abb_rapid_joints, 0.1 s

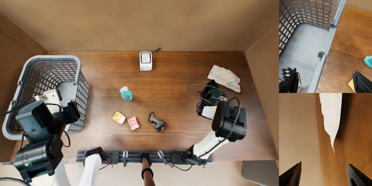R joints -21 116 39 58 8 89, 444 -443 73, 83 -47 -31, -30 11 -95, 59. L joints 19 55 85 -75 -1 0, 210 327 365, 68 25 -69, 34 -94 0, 72. Camera 68 27 885, 36 1 -93, 0 -100 0
T_ROB_R: MoveAbsJ [-20.6,116.3,39.4,58.5,8.3,89.0], vmax, fine, tool0;
T_ROB_R: g_MoveTo 59.2;
T_ROB_L: MoveAbsJ [18.7,54.7,85.4,-74.6,-1.1,-0.3], vmax, fine, tool0;
T_ROB_L: g_MoveTo 72.1;

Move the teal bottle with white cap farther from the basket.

T_ROB_R: MoveAbsJ [-14.5,100.0,34.2,44.2,8.0,75.7], vmax, fine, tool0;
T_ROB_R: g_MoveTo 60.0;
T_ROB_L: g_MoveTo 72.2;
